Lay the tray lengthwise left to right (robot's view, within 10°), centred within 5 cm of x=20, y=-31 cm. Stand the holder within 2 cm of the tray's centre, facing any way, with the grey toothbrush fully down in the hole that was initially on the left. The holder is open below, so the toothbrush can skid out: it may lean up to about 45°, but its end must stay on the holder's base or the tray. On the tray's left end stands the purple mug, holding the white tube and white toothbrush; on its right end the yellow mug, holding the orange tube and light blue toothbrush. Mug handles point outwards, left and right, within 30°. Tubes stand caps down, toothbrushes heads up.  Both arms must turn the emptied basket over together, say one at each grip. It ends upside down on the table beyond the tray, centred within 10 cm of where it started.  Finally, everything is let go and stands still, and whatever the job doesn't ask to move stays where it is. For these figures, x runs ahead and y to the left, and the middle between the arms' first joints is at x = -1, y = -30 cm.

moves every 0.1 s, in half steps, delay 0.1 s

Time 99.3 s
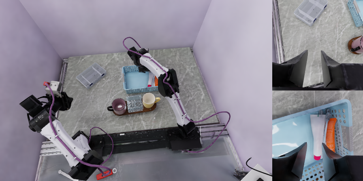C563 R519713402537582543593467484036 L406670330514548587599498485033

R500516496498502494500
R502504496
R502494500
R502494500
R500494500
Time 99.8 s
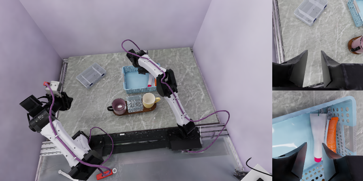C563 R519717401540581542591463484036 L406670330514548587599498485033

R500494500
R500494500
R500496500
R500496500
R500496500
R500496500
R493496512504498504513
R487498521510498507513
R497512518508498506509
R505528512506498504500
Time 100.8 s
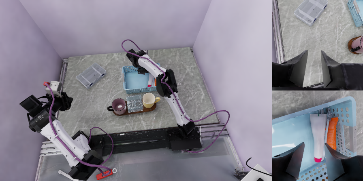C563 R519717402540581543592464483048 L406670330514548587599498485033

R520542505
R523538510
R513514519508498506500
R512502527508498506500
R512500527508498506500
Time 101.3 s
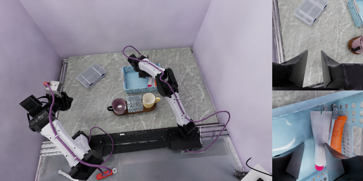C563 R521727400541581541591461485048 L406670330514548587599498485033

R517508521506498504500
R517506513
R515506513
R517510513
R519514515500502502500
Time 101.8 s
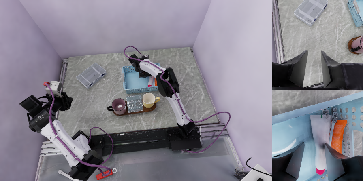C563 R522728401540581543592463485048 L406670330514548587599498485033

R519514515
R521516513
R523520512
R521520509
R519520509
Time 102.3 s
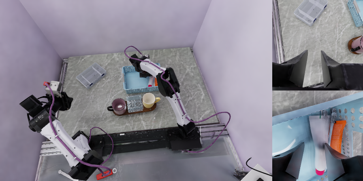C563 R523728401540581543591463485048 L406670330514548587599498485033

R517518509
R517518509
R515518509
R515518509
R513516509
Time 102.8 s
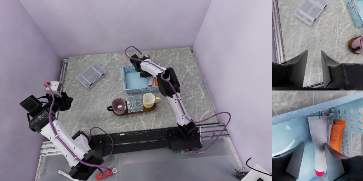C563 R524728401541580544591462485048 L406670330514548587599498485033

R508514505
R496512502
R488510493496496502500
R489510491494496502500
R489510491494498502500
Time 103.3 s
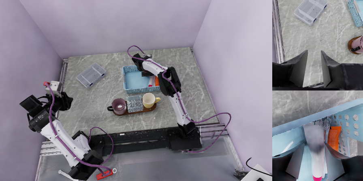C563 R527729404541580544591463482048 L406670330514548587599498485033

R491510491494498502500
R493508492
R494508494
R494508494
R496508494
R498508494
R500506494
R500506494
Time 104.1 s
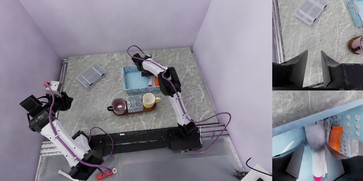C563 R526729404540581543592464483048 L406670330514548587599498485033

R500506494
R500506494
R500506494
R500506494
R500506494
R500506496
R500506496
R500506496
R498506496
R498506496
R498506496
R500506498
R498506498500500498460
R498506496500500498460
R496504496500500500463
R496502500500500502469
